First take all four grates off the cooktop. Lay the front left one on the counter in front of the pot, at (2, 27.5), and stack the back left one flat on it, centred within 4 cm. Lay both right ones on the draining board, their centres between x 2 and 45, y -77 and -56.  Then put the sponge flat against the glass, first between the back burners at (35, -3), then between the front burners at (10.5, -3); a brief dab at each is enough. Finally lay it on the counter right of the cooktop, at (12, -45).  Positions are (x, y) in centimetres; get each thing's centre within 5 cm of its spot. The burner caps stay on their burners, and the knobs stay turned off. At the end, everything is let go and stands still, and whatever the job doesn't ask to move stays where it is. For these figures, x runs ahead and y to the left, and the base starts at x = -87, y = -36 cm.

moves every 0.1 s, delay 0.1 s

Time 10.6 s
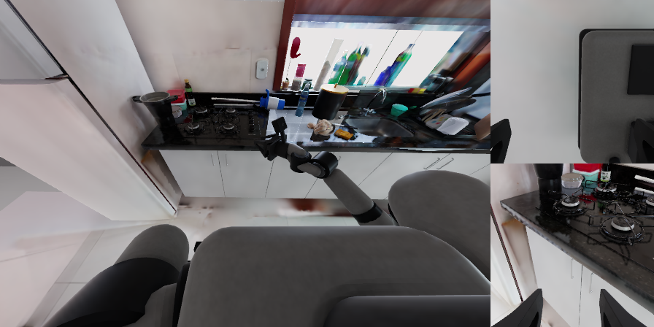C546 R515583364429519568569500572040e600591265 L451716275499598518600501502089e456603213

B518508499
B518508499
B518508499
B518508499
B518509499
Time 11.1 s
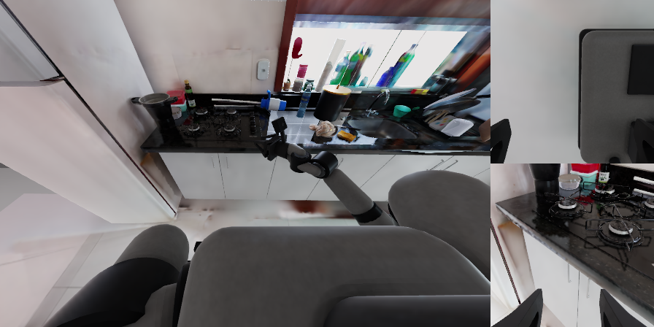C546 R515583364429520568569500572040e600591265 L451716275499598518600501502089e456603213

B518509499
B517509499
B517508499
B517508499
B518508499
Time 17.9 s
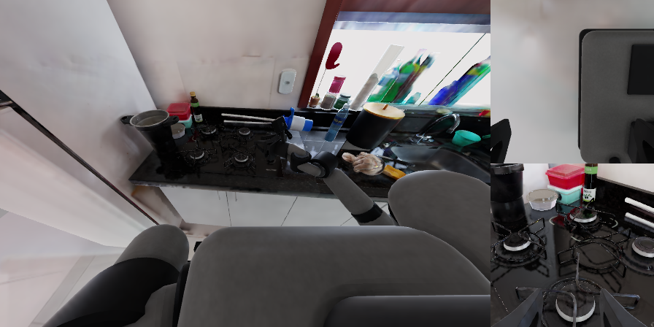C546 R515583364429519568569500572040e600591265 L451716275499598518600501502089e456603213

B518495506
B518495506
B518495506
B514496505
B509497503
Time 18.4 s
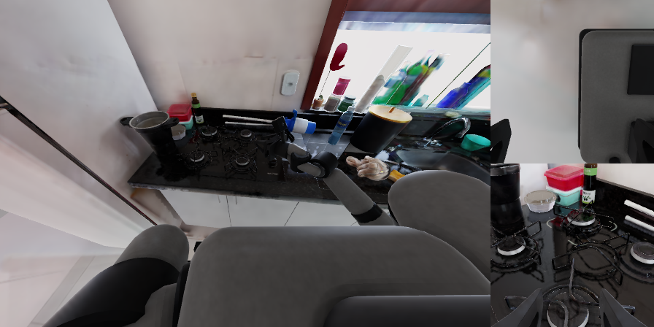C546 R515583364429519568569500572040e600591264 L451716275499598518600501502089e456603213

B505498501
hold
hold
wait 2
R500504499498500498500
R500510497496501496500
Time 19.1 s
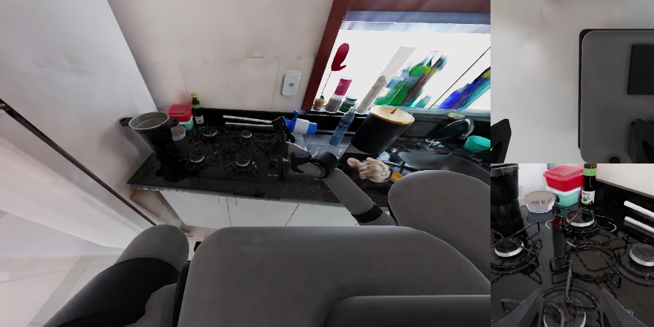C546 R515583364429520568569500572040e600591265 L451716275499598518600501502089e456603213

R501519495492502492500
R501524493489502490500e506488511
R501524493488502489500e504488514
R502525494488502487500
R501524494489502488500
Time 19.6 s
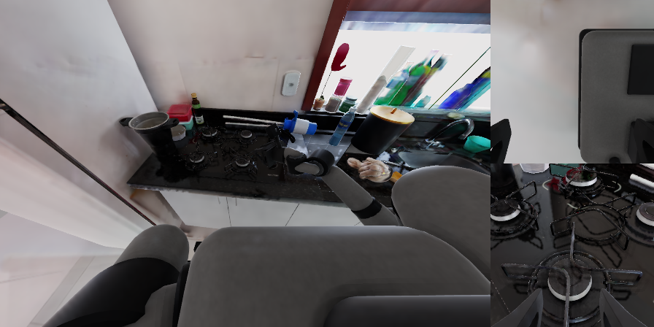C546 R516595361436542565572501570040e601588269 L451716275499598518600501502089e456603213

R499519495491502491500
R499513497493501494500
R499506499496501497500
R500505499497501497500e490508502
R499506497496501496500e487510501
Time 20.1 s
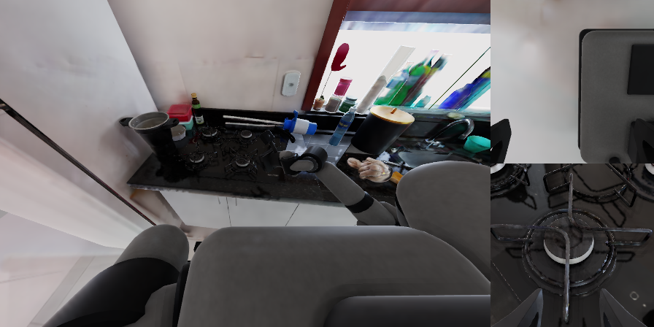C546 R516604358445558560573500568040e599588272 L451716275499598518600501502089e456603213

R499507498496501497500
R499505499497500497500
R501506499497501497500
R501505500498501497500e488508500
R499505499498501497500e486510500
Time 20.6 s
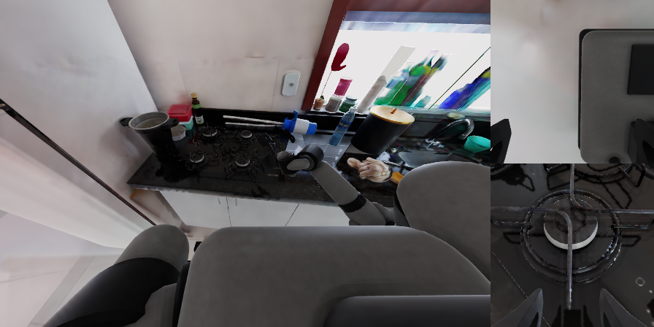C546 R516608357449565557574500567040e595590273 L451716275499598518600501502089e456603213

R498504498497500498500
hold
hold
hold
hold
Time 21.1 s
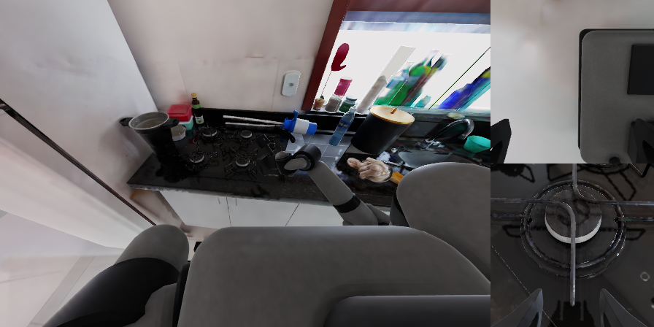C546 R516610356450568555574500567040e592593273 L451716275499598518600501502089e456603213

hold
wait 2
R497508505501501500500
R494517509
R492522509500501501500
R491519509e486509497
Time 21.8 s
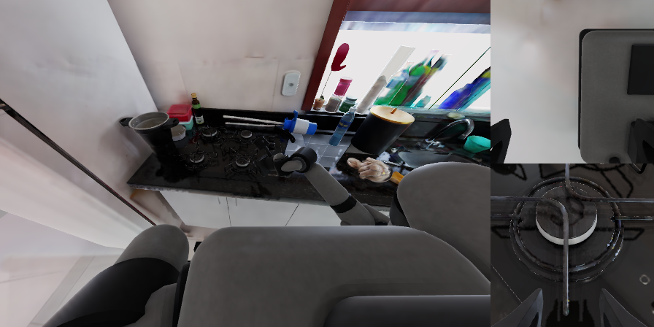C546 R515615359452568556575499566040e591593273 L451716275499598518600501502089e456603213

R492515507e486510496
R492514502499501502500
R495514502
R495512502
R496507501500499500460
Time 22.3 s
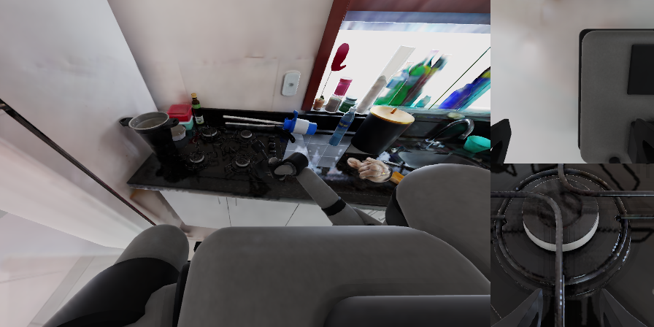C546 R513622363453567557576499564040e586596273 L451716275499598518600501502089e456603213

R496502499500499501460
R497499499501499501474e497502497
R498499499501500501494
R498500498
R498499498
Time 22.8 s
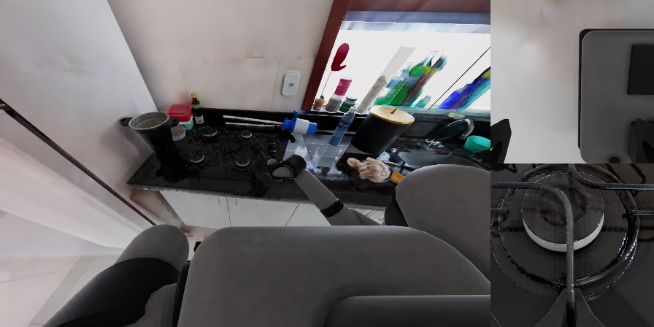C546 R512624363452567557576499565004e586597273 L451716275499598518600501502089e456603213

hold
R499488499
R500477500
R501461502
R504450506
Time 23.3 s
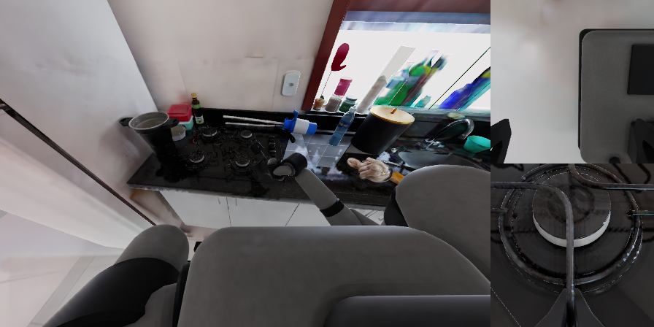C546 R512620361452569554575501566004e585597273 L451716275499598518600501502089e456603213

R508458508
R511473508
R508490504
R502494502
R499496500
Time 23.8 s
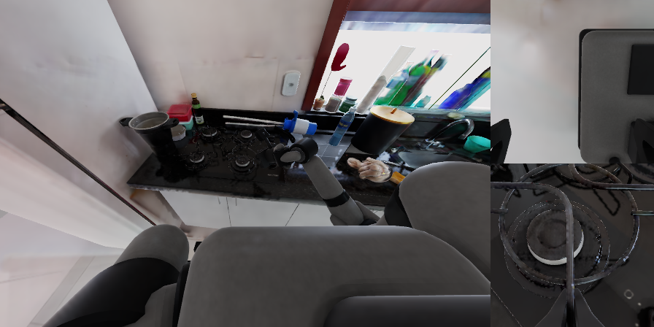C546 R516607364452567557577500564004e585595276 L451716275499598518600501502089e456603213

R499496500
R499496500
R499496500
R500497500
R500498500
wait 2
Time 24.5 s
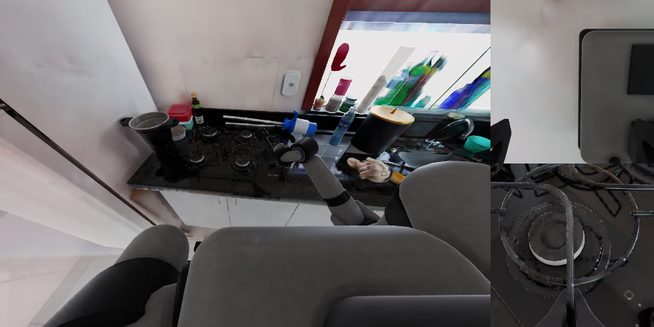C546 R515607364452567557576500565004e585595276 L451716275499598518600501502089e456603213

hold
R511499502500502500496
R521499505500504500496
R533501507500507499496
R535505505499508500496
R537506504499508500496
R522505501499504500496
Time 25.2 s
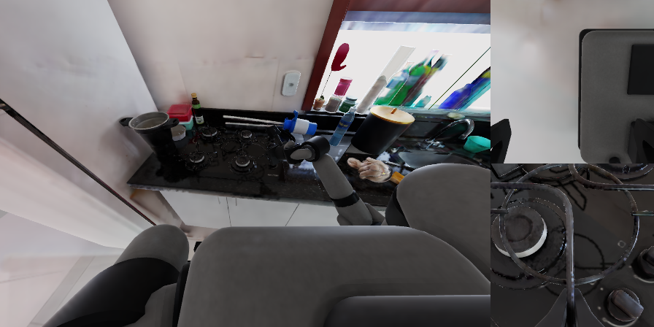C546 R528606368457566562582499557004e588595274 L451716275499598518600501502089e456603213

R522504502499504500496
R528503503499506500496
R539502507500509499496
R524504503499505500496
R522504502499505501496
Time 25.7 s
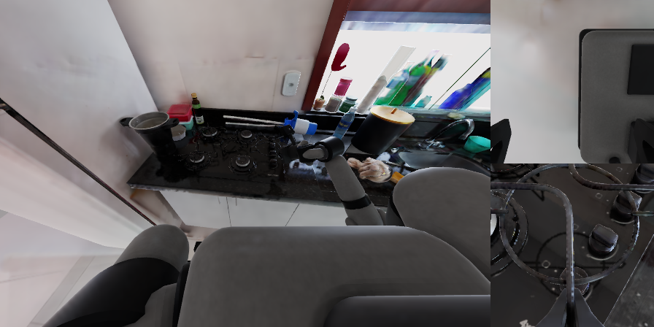C546 R543606371464566566587499549004e591595270 L451716275499598518600501502089e456603213

R530504504499507500496
R540505506499509499496e511495493
R524506502498505500496e510495496
R527504505500506499496
R534503507500508499496
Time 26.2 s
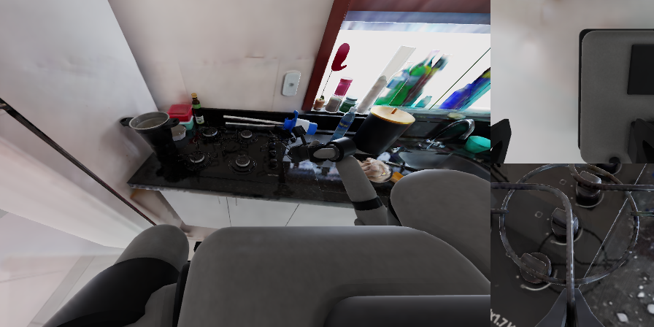C546 R555608372469567567591501541004e595595268 L451716275499598518600501502089e456603213

R540503508500509500496
R526505504499506500496
R523504503499505500496
R530504505500506500496
R540504507500509500496
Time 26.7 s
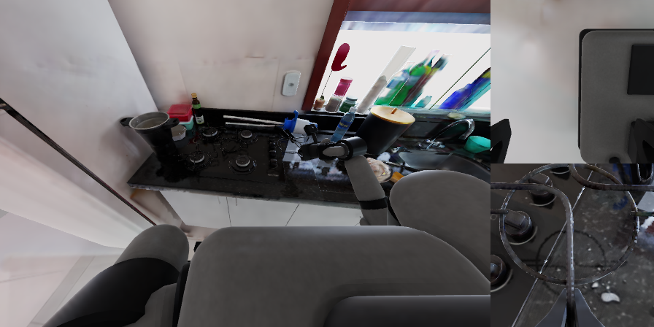C546 R569607376477567571595500531004e596594267 L451716275499598518600501502089e456603213

R527504504500506500496
R524504504499505500496
R530503506500507500496
R542503507500509500496
R527499505501506499496
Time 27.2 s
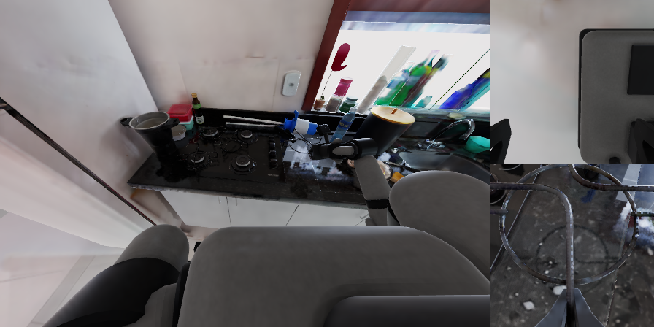C546 R584610379485568572598501519004e598593267 L451716275499598518600501502089e456603213

R526499506500505499496
R533499507500507499496
R542500508500509499496
R528499506501506499496
R526499506501506499496
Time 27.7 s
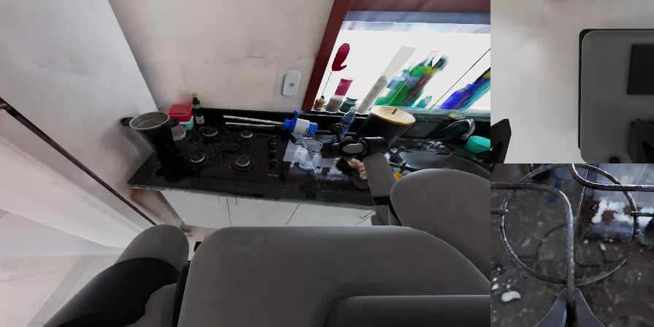C546 R598610382493568573600501509004e599591268 L451716275499598518600501502089e456603213

R533500507501507499496
R544499508501509499496
R529499505500506499496
R527501505500506498496
R532504507501507499496
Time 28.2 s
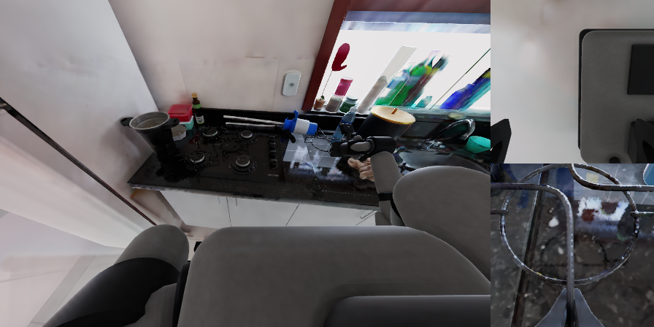C546 R611611384500568573600502499004e600589270 L451716275499598518600501502089e456603213

R536506507500507499496
R527515504500505499496
R520523503501504498496
R512529501
R506532498
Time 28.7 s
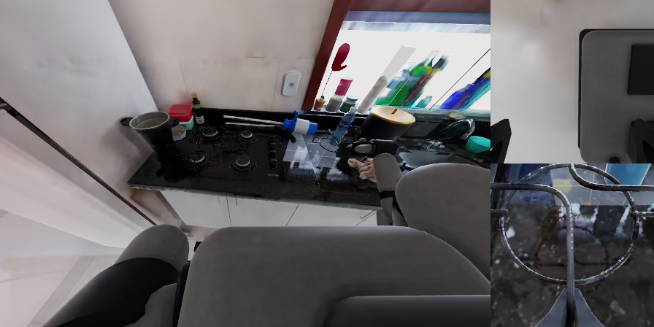C546 R624616388507566574599500490004e601588272 L451716275499598518600501502089e456603213

R503526497
R502522498
R502518498
R502514499
R502513498
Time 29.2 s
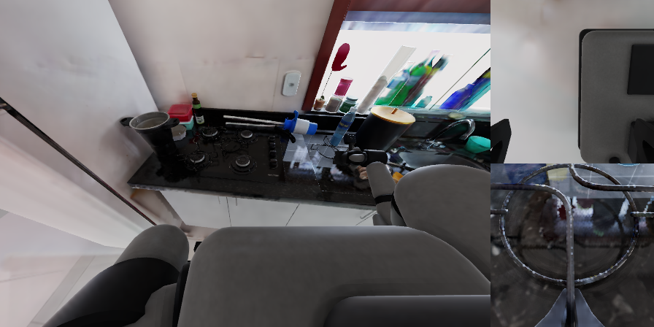C546 R625627387508567574599500490004e599589272 L451716275499598518600501502089e456603213

R501512499
R501509499
R502508499
R502508499
R501510499
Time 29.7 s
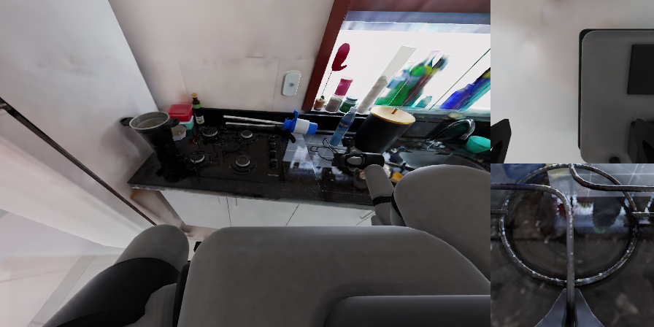C546 R625631387508567574599500489004e599590272 L451716275499598518600501502089e456603213

R500508499
R501505498499500500528
R501505498499500500528
R502505498499500499522
R502505498499501499505
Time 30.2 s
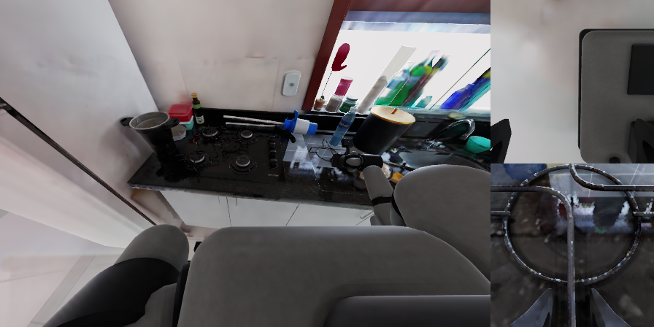C546 R625632387507567574599501490028e599590272 L451716275499598518600501502089e456603213

R502504498
R501503498
R501502498
R500501499
R500501499
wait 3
R499488500
R496477501
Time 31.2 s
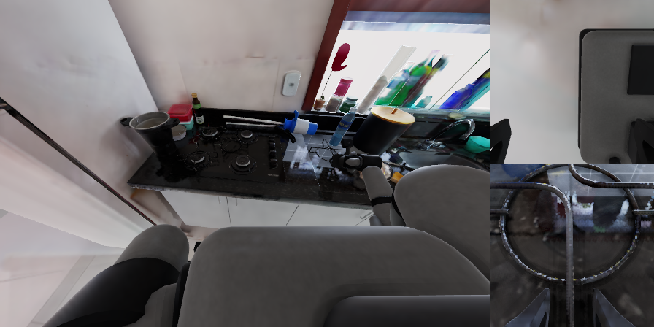C546 R625632387508567573599500490030e599590272 L451716275499598518600501502089e456603213

R493461502
R493451502
R481451506502495500510
R470457508502491500510
R464476506501489501507
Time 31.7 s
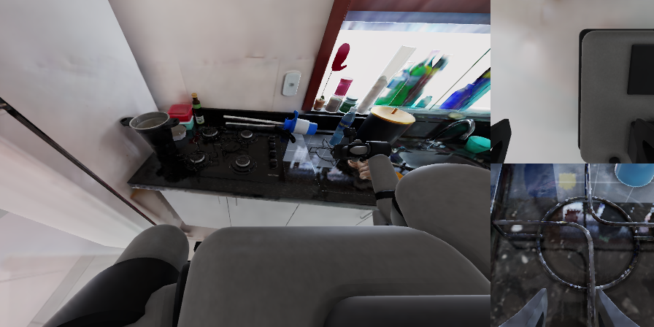C546 R619616388506567574600500493036e599588273 L451716275499598518600501502089e456603213

R461490506501488501500
R460497506500487502500
R474498504500491501500
R474496505501491501500
R468493507502489501500
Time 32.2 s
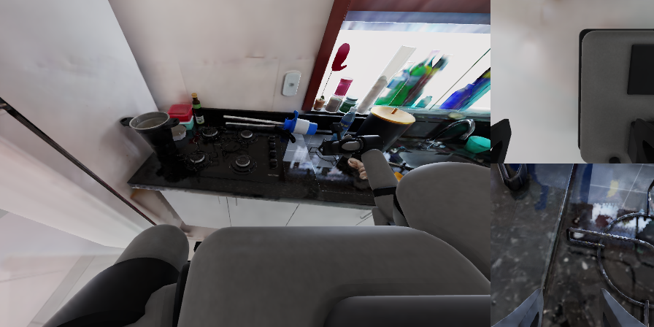C546 R603613390492568573600501510039e601587274 L451716275499598518600501502089e456603213

R461493508502486501500
R474494505502491501500
R477494505502491500500
R470495506502489500500
R462495506501486500500
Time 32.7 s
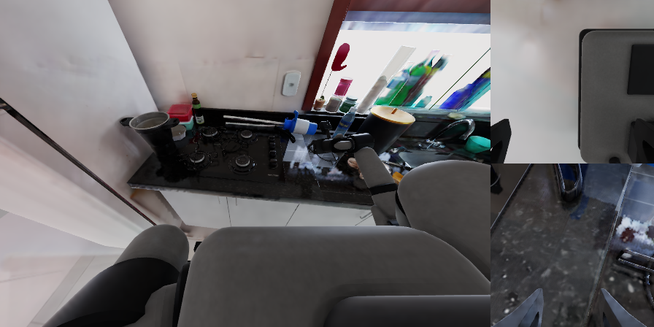C546 R587612392478566572596502527039e601585275 L451716275499598518600501502089e456603213

R478495504501492500500
R480493506502492500500
R472497506502489500500
R462496506501486501500
R478496504501492500500
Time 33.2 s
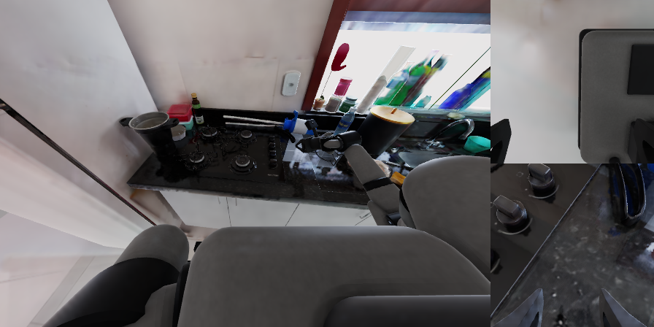C546 R571612394464564568589502545039e601582278 L451716275499598518600501502089e456603213

R480494506502493500500
R470496506501489501500
R460496506501486501500
R476494506501492501500
R477494506502492501500
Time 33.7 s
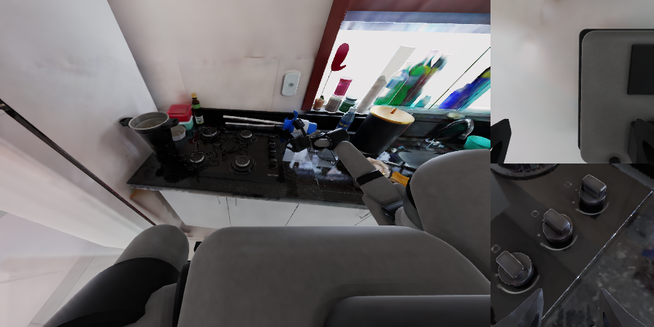C546 R558612396453564561580502560039e600579283 L451716275499598518600501502089e456603213

R470497506501489501500
R460497506501486501500
R474493505501491501500
R477492506502492501500
R470496506501489501500
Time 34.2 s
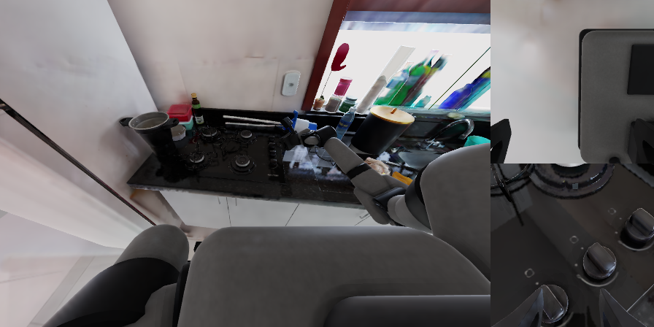C546 R544612398443562554569502572039e596576289 L451716275499598518600501502089e456603213

R460497506501487501500
R471494504501491501500
R474492505502491501500
R469496506501489501500
R463497506501488501500
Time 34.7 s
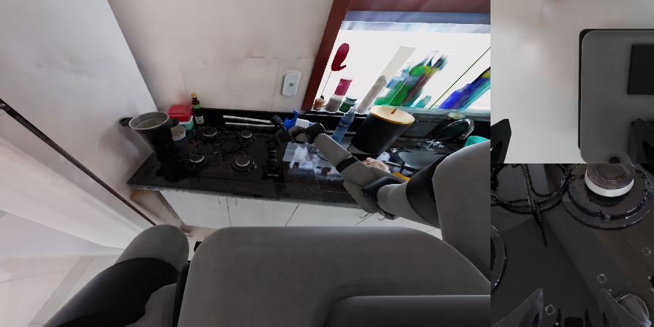C546 R531612400435561544556501583039e590573295 L451716275499598518600501502089e456603213

R469494503501491502500
R475492504501492501500
R478496504501493500500
R479497503501493501500
R478495501501493502500
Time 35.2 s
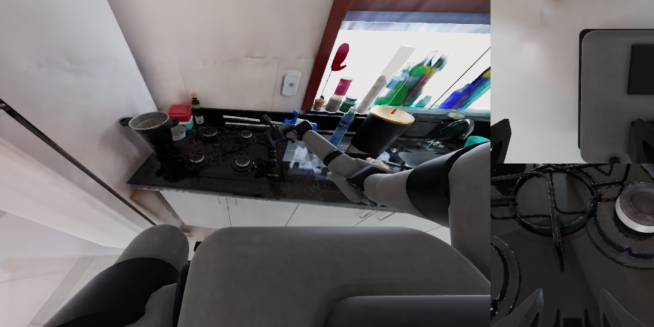C546 R518612402429560535544500590039e582570301 L451716275499598518600501502089e456603213

R484496502500495501500
R489497502500496500500
R490496501500497500500
R491496500501497500500
R491497500500497501500
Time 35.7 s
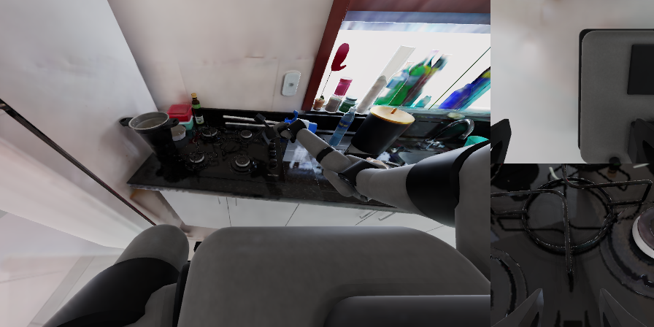C546 R512611403426560531538500592039e577569304 L451716275499598518600501502089e456603213

R491498500500496501500
R491498501500497500500
R493496501
R496495501
R499496500
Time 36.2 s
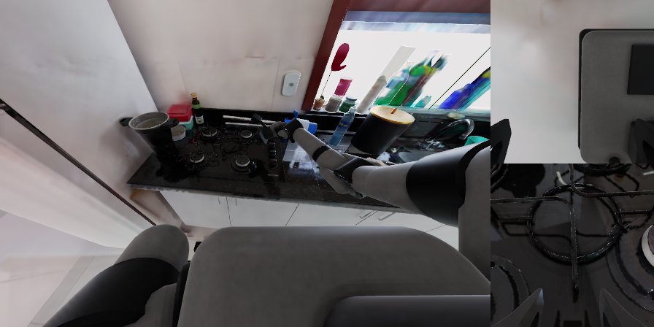C546 R508611403425560528535500594039e574568305 L451716275499598518600501502089e456603213

R500498500
R501498500
R500498500
R500498500
R501498500
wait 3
R494502504501499497500
R488505508501499493500
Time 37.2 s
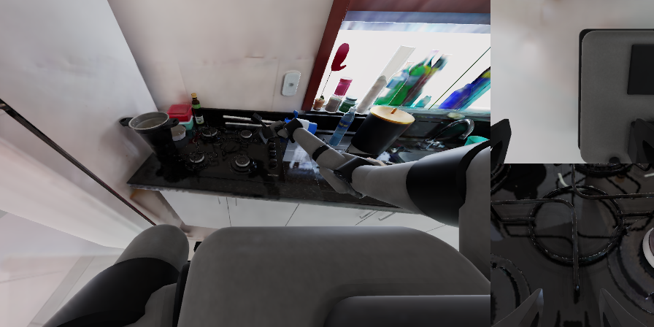C546 R508611403425560528535500594039e573567305 L451716275499598518600501502089e456603213

R481507509501499491500
R476506509501498492500
R481508507501499495500
R486510504
R492511503
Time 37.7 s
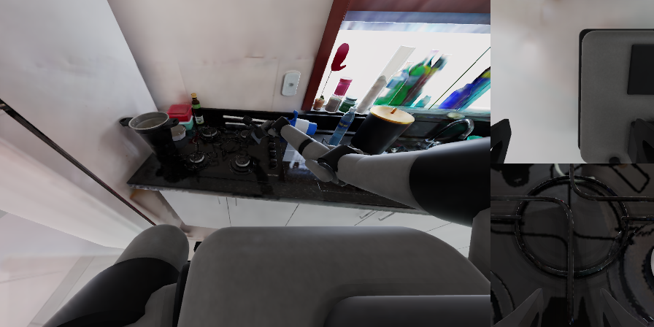C546 R501617407432569527532495595039e562562310 L451716275499598518600501502089e456603213

R496514502
R496508501500500499460
R495500500500500500460
R497496501501500500474
R500498501501501500494
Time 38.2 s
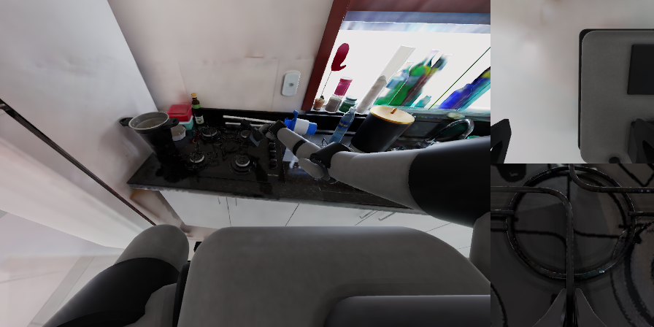C546 R500621407433570527532494594005e557561310 L451716275499598518600501502089e456603213

R499497501
R498497501
hold
R501492500
R501484500
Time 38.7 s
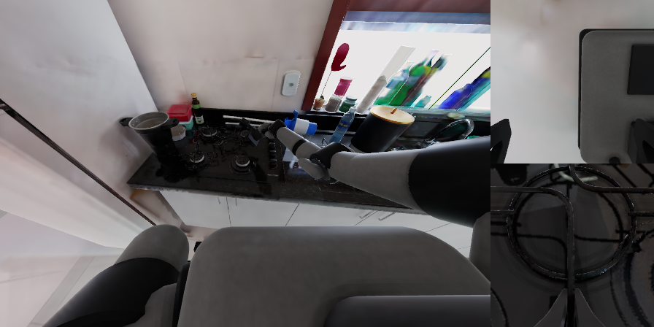C546 R499620407433569527532494594005e558561310 L451716275499598518600501502089e456603213

R503470500500500502496
R505460500500500503496
R508468499501499505496
R507484496501499505496
R508496495499500505496
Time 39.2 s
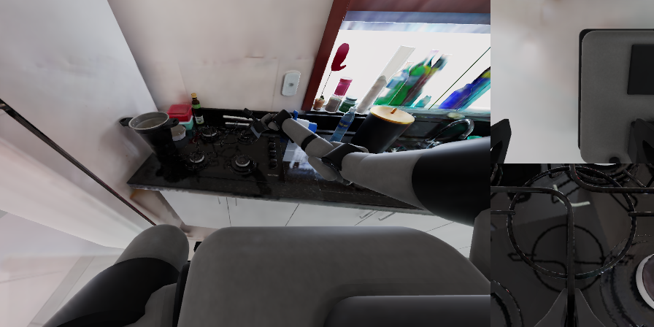C546 R500607407430565528533495594005e565561309 L451716275499598518600501502089e456603213

R507501494498500505496
R504499495499499504496
R503495496500499504496
R503493496500499505496
R501493498500499504496
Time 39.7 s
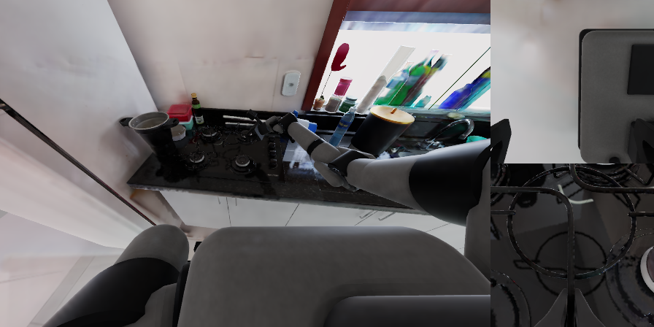C546 R503607405426561527533499594005e570564308 L451716275499598518600501502089e456603213

R501497499
R498498498
R498498498
R498497499
R498497499
R498498499
R499498499
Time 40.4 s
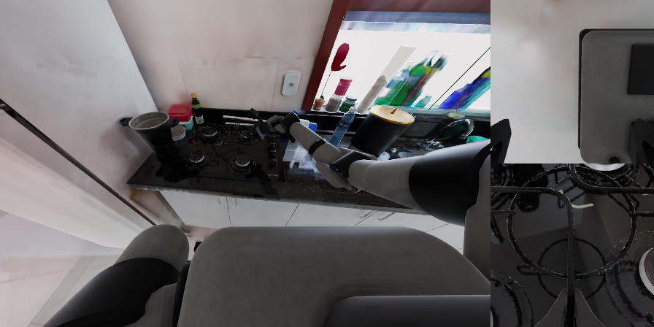C546 R504606405424560527533500594005e571565307 L451716275499598518600501502089e456603213

R499498500
hold
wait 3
R510500495500502500496
R520500489500503500496
R531503484500505499496
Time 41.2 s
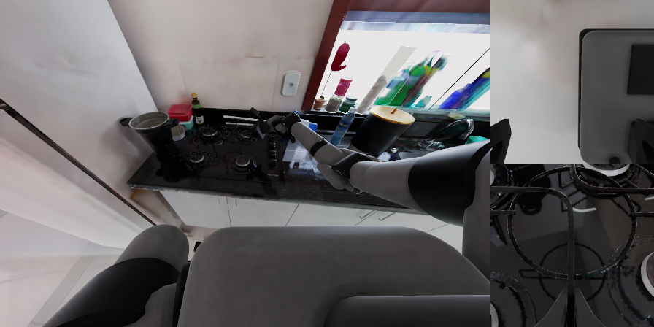C546 R504604403423558527533500595005e573566306 L451716275499598518600501502089e456603213

R538507484499506498496
R538508482499506498496
R525506489499504499496
R523505488499504499496
R528502485499505500496
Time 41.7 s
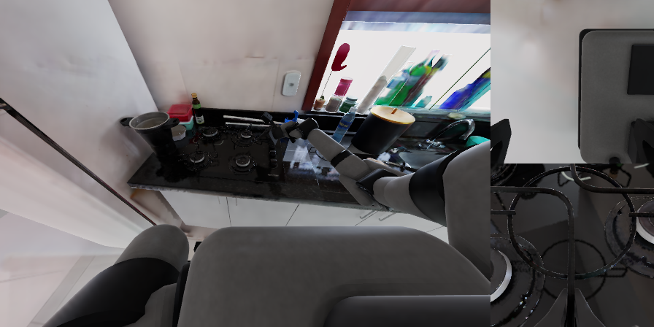C546 R519606396426559531539500592005e588571297 L451716275499598518600501502089e456603213

R534500483500505500496
R529504490500505498496
R527506488499505498496
R527503484499505500496
R533501482500505500496
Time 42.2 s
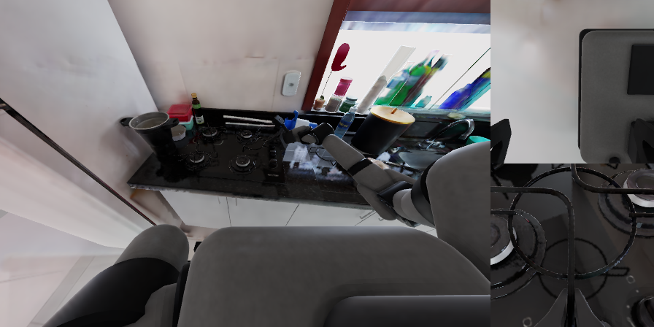C546 R531606389427558536545501589005e598572289 L451716275499598518600501502089e456603213

R528504489500505498496
R525505488500504498496
R526503484499504500496
R533501482500505500496
R527503489500505498496
